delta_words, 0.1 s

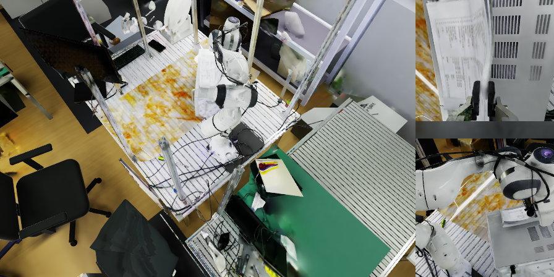R 93 1344 1272, -17 98 1, 98 17 -6, 8. Camera 1745, 0 89 46, 100 0 0

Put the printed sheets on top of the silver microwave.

R right 27 down 21 near 2 ccw 1 tipleft 1 close 8
